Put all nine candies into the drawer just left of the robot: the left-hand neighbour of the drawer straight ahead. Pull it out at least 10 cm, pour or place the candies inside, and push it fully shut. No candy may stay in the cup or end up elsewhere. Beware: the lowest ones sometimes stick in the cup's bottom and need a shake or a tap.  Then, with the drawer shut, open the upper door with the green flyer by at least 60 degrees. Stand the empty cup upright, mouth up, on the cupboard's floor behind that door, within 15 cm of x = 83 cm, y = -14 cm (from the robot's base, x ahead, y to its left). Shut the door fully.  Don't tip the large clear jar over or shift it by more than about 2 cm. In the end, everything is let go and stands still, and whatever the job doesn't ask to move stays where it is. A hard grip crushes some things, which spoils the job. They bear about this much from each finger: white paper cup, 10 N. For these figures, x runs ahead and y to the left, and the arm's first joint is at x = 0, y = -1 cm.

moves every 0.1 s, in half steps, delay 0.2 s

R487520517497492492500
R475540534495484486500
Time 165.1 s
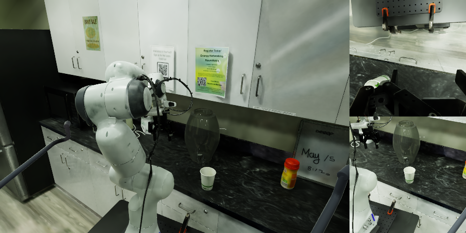C521 R480634495511596474413521545087e452547397

R462560549492476479500
R471550542492482481500
R472554544492482481460
R472554550494480480460
R467558559496476476460
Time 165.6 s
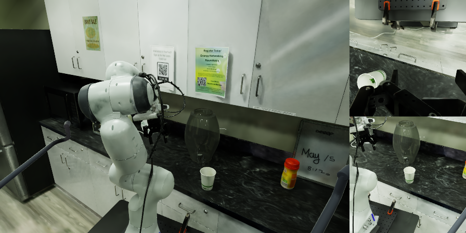C521 R475642499520594473411529535086e453546402

R472544550497482482460
R466546553499480482465
R467550557499478482474
R461558561500474478483
R466546551499482484492
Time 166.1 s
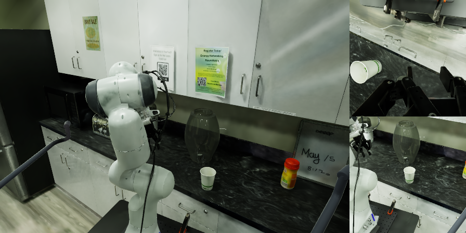C521 R469651505532591473411538523047e455545411

R462550551501480484500
R462552555503478484500
R457562562505474482500
R449570560504472480500
R443576561505470482500
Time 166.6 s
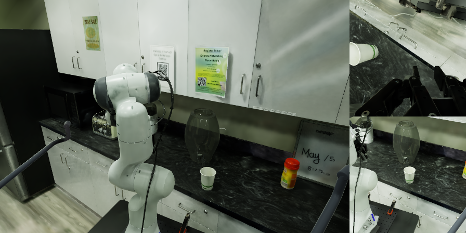C521 R463662512547586479413549508030e457546425

R443578559505470484500
R443578559507470483500
R444580557507468485500
R444578555507468485500
R442580551509468487500
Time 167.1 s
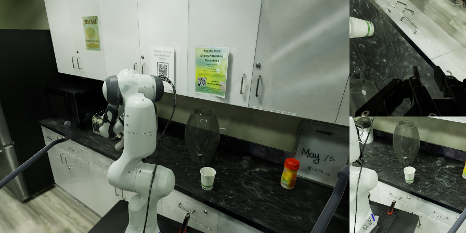C521 R454675520560579492420560491030e459549440

R442582551509468487500
R444582549509470487500
R446584549511470487500
R450586548511470487500
R454584548511470487500
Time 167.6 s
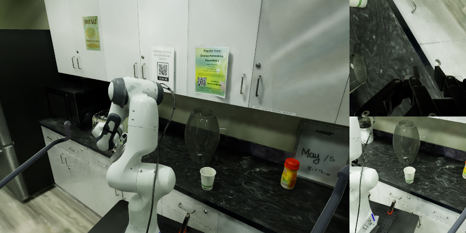C521 R445688525567574508428566478030e458556454

R456584546511470487500
R456584546513468487500
R456584546515468487500
R456586546515468487500
R458586546515468489500
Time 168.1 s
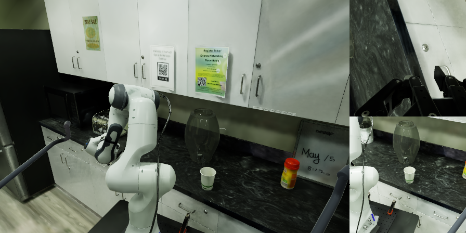C521 R435705531567569528440573467030e453567468

R458584548515470489500
R460586547517468489500
R460586545519468488500
R461582543517470489500
R471560534515478491500
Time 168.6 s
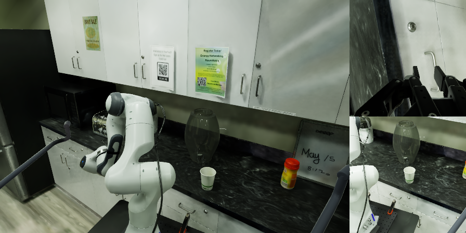C521 R427721536562563547452578460030e446579477

R487548541511486493500
R500536546512492495500
R510528551510494497500
R512526547510494497500
R509524541508496497500
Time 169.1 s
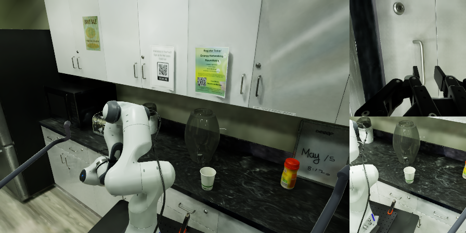C521 R424732539558558557460582458030e441589482

R505522534506496500500
R502520530506496500500
R500518530506496500500
R500516528506496500500
R500516528506496502500
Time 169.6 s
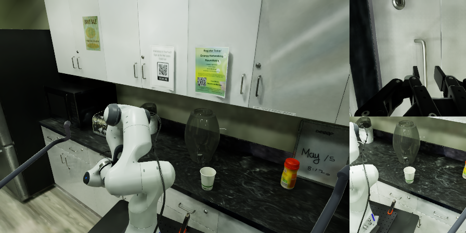C521 R427736544558556559462583459030e441593484

R500512524506496502500
R498510522506498502500
R495506518
R493504519
R493502517
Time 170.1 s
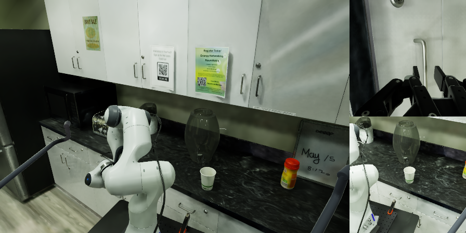C521 R428738545558555560463583459030e441595485

R495502516
R495502512
R497504508
R498502504
hold
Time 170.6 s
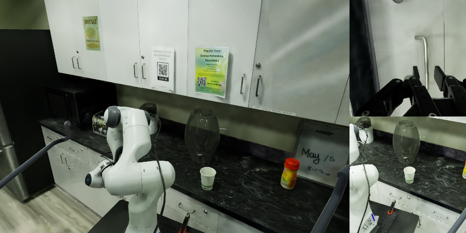C521 R427738547558554561463584461030e440596485

hold
hold
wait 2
R515516515
R529534530
R531538530
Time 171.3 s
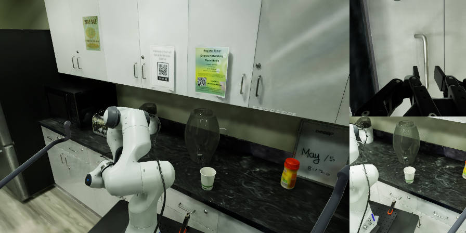C521 R427739548557554562463584461030e440597485

R526536522
R513526511
R502514506
R498506502498500502469
R498504502498500502469
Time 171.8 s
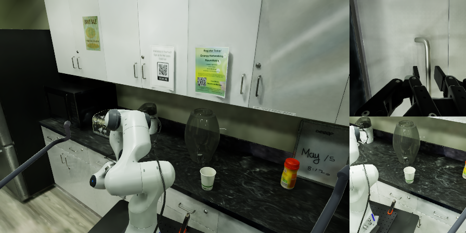C521 R431743551557554562463584461030e440600486

R500502500498500500472
R502502500498500500482
R502500500498500500491
R502500500498502500490
R502500500498502500490
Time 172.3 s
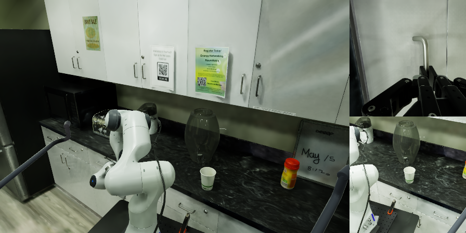C521 R431744552557554562463584460009e440601486

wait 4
R488500479
R472500456
R454500431
R438500409
R427500390
R434500401
R434500399
R434500401
R436500403
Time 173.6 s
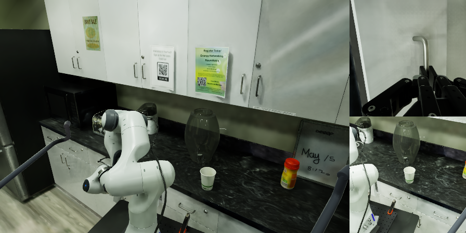C521 R424744541557554562464584460009e436600485

R445500414
R447500420
R454500427
R459500435
R463500441
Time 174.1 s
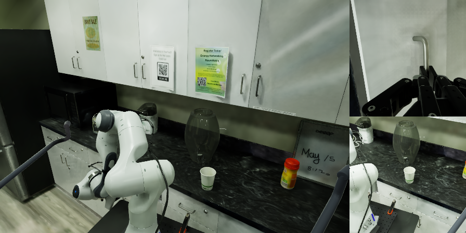C521 R416744530557554562464584460009e431600482

R468500446
R470500452
R472498454
R472498456
R472498456
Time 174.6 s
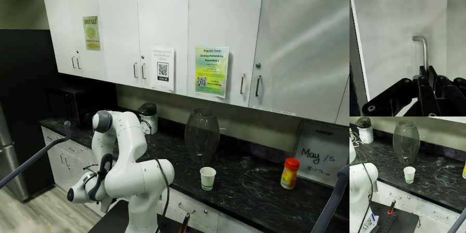C521 R412744524557554562464584460009e428600481

R475498458
R477498460
R477500462
R481498465500502500524
R481498469500502500524
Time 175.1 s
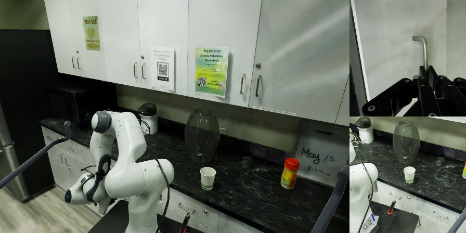C521 R410744521557554562464584460009e426601480

R484498471500502500523
R494496478500502498515
R501496484500504498506
R505494486
R505494488
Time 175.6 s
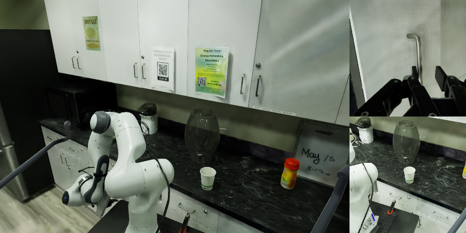C521 R407744519555555563463583460033e425601480

R505494490
R505494494
R504496496
R504498498
hold
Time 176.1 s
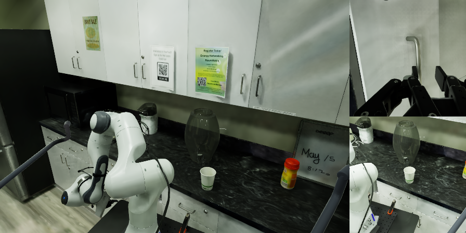C521 R407744518557555561462584460033e425601480

hold
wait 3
R486470475498506502500
R472440450494514504500
R482420445491528511500
R498406456487536515500
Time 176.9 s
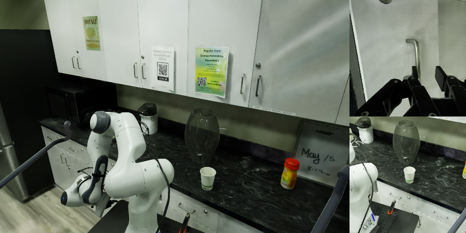C521 R407744517558555561462584460033e425601480

R526406474485542517500
R547412486486546519500
R555424489484548519500
R555432487482548522500
R555436487482546522500
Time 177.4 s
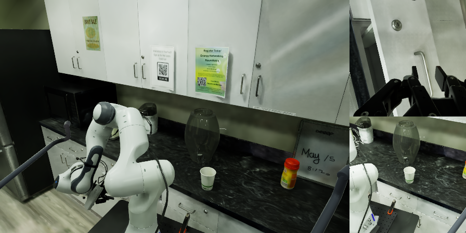C521 R407729507567563540446578468033e431589478

R553438490482546522500
R558442493484544521500
R562444495484544521500
R566450497486546521500
R568452496486546519500
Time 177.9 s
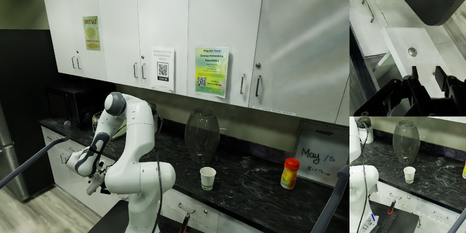C521 R418719504569572510431570482033e446579476

R570456498488546519540
R572458498488546521540
R574462496490546521540
R576464496490546523540
R578466494492546523534
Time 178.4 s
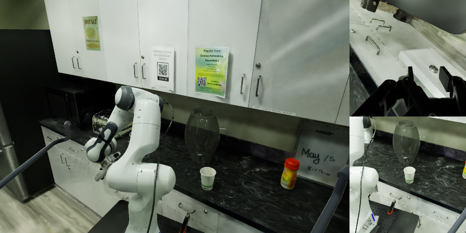C521 R430712502563576483423564498045e458571473

R580466492492546523525
R581468487494546523517
R581470485496546522508
R583474483498546522500
R585476481498546522500
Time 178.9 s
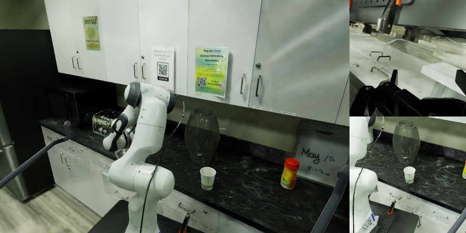C521 R446706498543579456420556522088e471565466

R586478477500546522500
R588480475502548520500
R590482471504548520500
R592484466504548520500
R591486464506548520500
